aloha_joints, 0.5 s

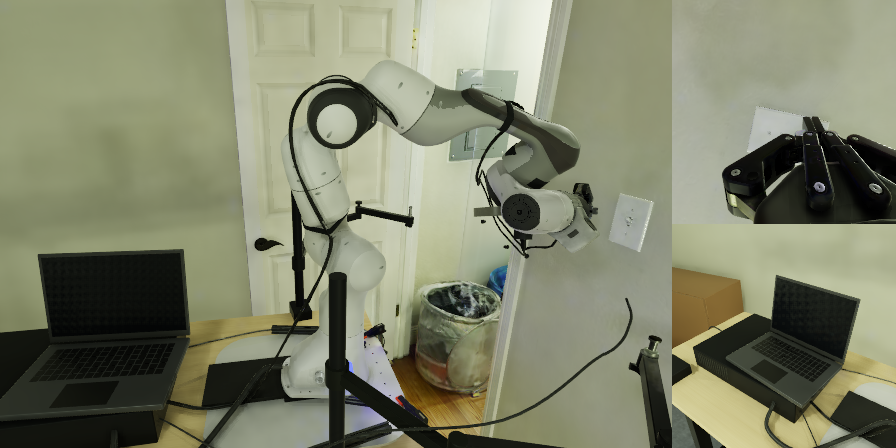R joints 20 -20 -31 -139 108 145 -50, -35 -600 340, 44 -88 -19, 23 -10 97, 0. Camera -817 159 643, 92 -16 -35, -17 -98 0
[0.345, -0.342, -0.544, -2.431, 1.891, 2.522, -0.868, 0.00]

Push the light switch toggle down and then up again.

[0.353, -0.266, -0.526, -2.413, 2.432, 2.520, -1.168, 0.00]
